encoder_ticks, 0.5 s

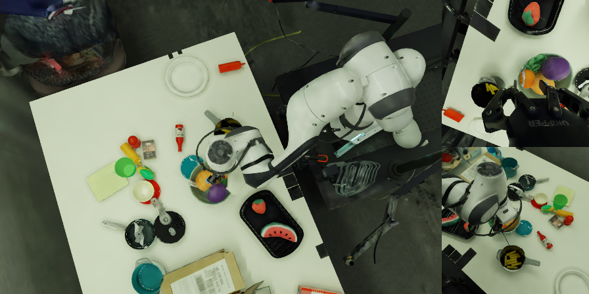R joints 7 12 -3 -125 0 137 60, 548 36 122, -3 0 -100, 83 55 -2, 62. Camera 621 225 1452, -7 -20 -98, -95 33 0
2128,2184,2009,621,2051,3604,2734,62

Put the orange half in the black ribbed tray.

2127,2202,2010,603,2049,3655,2729,62
